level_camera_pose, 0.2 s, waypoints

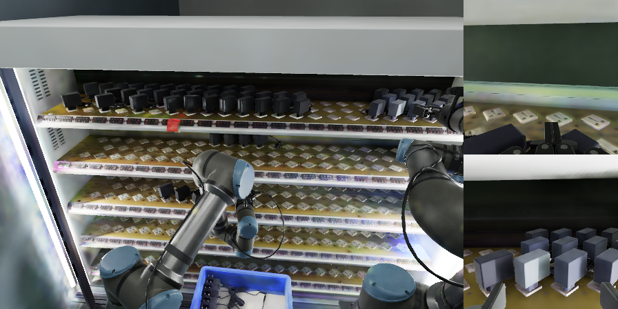R 682 318 946, 8 11 99, 100 0 -8, 88. L 45 807 1144, -5 8 100, 100 0 5, 0. Camera 889, 0 47 88, 100 0 0
R670580486508511599600500492088 L511702536495508600600500505000

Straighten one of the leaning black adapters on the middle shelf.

R670579486 L510698536495509599600501505000
